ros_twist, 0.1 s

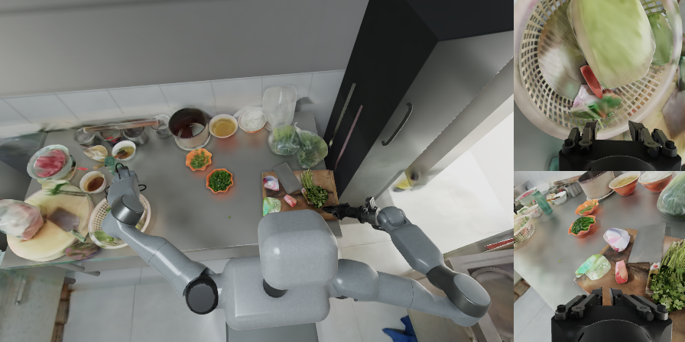R 350 -292 210, 42 71 -57, 62 -68 -39, 14. L 512 751 170, 5 55 -83, -50 74 46, 47. Camera -88 39 1430, 48 -2 -87, -9 -100 -2

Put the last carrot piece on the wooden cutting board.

right_twist: {linear: {x: 0.000, y: 0.000, z: 0.000}, angular: {x: 0.00, y: 0.00, z: 0.00}}
right_gripper: {position: 0.014}
left_twist: {linear: {x: 0.007, y: 0.032, z: -0.007}, angular: {x: 0.03, y: 0.01, z: -0.02}}
left_gripper: {position: 0.047}
